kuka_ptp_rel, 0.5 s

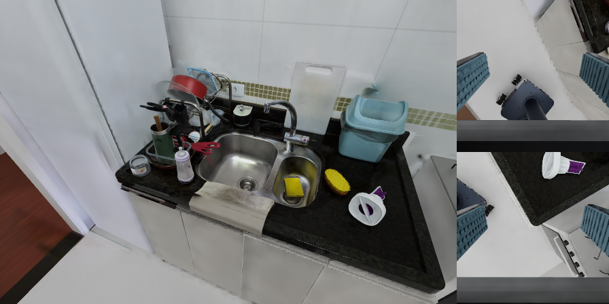R joints 51 -4 -110 101 123 -20, 349 -499 426, 30 1 -96, 61 -77 18, 84. L joints -54 -3 -110 78 -124 119, 355 495 425, 31 0 -95, 62 -76 20, 84. Torso joints 378. Base. Head 0 39. Camera 106 -1 721, 77 1 -63, 0 -100 -1

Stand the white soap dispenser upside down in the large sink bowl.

SET_base({forward 20.8, left -14.4, turn_left 2.67})
